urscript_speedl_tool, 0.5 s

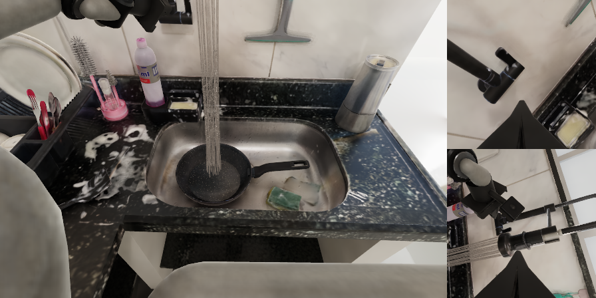R -2 -1 374, -62 14 77, 21 -92 33, 0. L -132 138 590, 36 34 87, 62 60 -50, 0. Base. Camera 682, 1 72 70, 100 -1 0

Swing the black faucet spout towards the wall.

speedl(in_tool([0.000, 0.000, 0.000, 0.00, 0.00, 0.00]), a=5) # right
rq_move(255) # right
speedl(in_tool([0.000, 0.000, 0.000, 0.00, 0.00, 0.00]), a=5) # left
rq_move(255) # left
set_base([0.049, 0.000, 0.008])
